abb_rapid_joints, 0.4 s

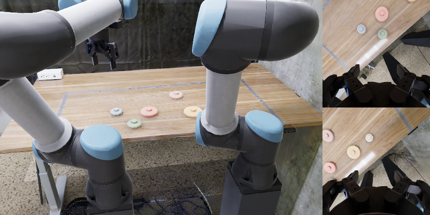R joints -203 -116 115 -88 -90 18, 331 -248 317, -2 0 -100, -67 -74 1, 85. L joints -203 -116 116 -92 -91 19, 340 244 321, 2 -3 -100, -68 -73 1, 85. Camera -651 167 713, 85 -12 -51, -15 -99 -1
T_ROB_R: MoveAbsJ [-203.3,-115.9,115.3,-88.5,-90.5,18.4], vmax, fine, tool0;
T_ROB_R: g_MoveTo 85.0;
T_ROB_L: MoveAbsJ [-203.3,-116.1,115.6,-91.6,-91.2,19.5], vmax, fine, tool0;
T_ROB_L: g_MoveTo 84.9;

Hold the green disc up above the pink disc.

T_ROB_L: MoveAbsJ [-198.5,-102.5,123.0,-113.8,-104.3,37.7], vmax, fine, tool0;
